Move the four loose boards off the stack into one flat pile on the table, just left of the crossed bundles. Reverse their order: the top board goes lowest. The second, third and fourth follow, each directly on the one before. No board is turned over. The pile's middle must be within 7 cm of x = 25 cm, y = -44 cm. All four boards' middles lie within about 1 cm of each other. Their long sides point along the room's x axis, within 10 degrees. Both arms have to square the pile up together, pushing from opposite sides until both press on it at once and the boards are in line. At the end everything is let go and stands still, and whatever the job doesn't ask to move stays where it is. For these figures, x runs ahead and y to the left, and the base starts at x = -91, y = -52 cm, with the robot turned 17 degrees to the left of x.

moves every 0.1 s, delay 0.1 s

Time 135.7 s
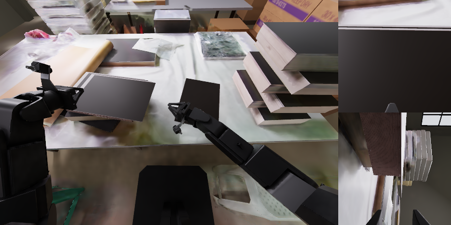C559 R500609327414507551493400503023e599599251 L418579325514550585599501483000e405593215

R466502517501482505500
R466503517500482505500
R479505512499491502500
R482505510499496500500
R480503504499493500500
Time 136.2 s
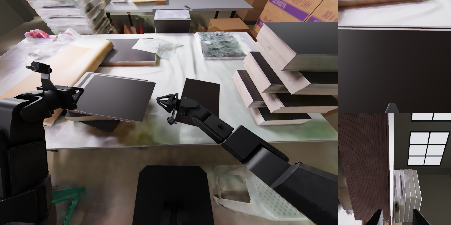C559 R487608333404499527501400499023e588597267 L418579325514550585599501483000e405593215

R476502507499493500500
R476494508500495501500
R483497505499496501500
R488501502
R489501502
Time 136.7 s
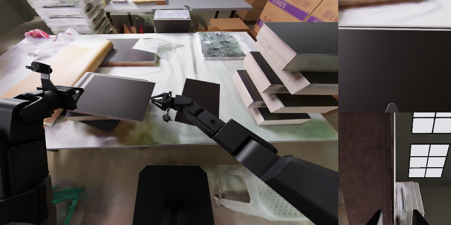C559 R480609336402499520500400500023e581596273 L418579325514550585599501483000e405593215

R487498501
R487496501
R487496502
R488497502
R490498501
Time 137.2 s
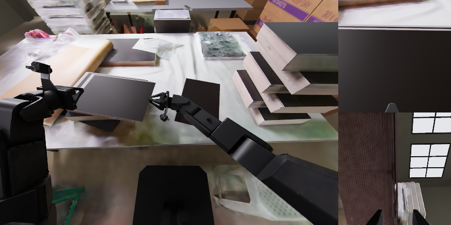C559 R476609336402499519501400501023e578595274 L418579325514550585599501483000e405593215

R493498500
R495498500
R495498500
R495498500
R495498500
R496497500
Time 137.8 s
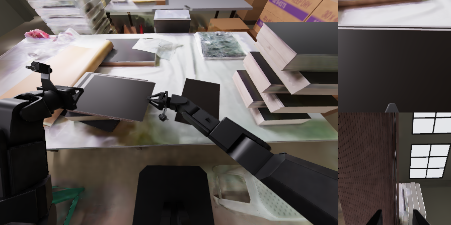C559 R475609337402499519501400501023e577595275 L418579325514550585599501483000e405593215

R498499500
hold
hold
R499500500500500500477
R499500500500500500477
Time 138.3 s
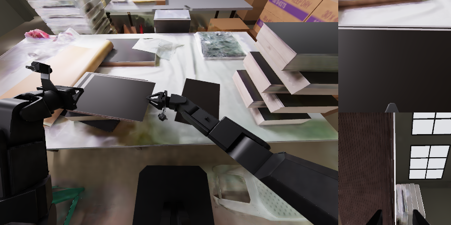C559 R474609337402499519501400500016e577595275 L418579325514550585599501483000e405593215

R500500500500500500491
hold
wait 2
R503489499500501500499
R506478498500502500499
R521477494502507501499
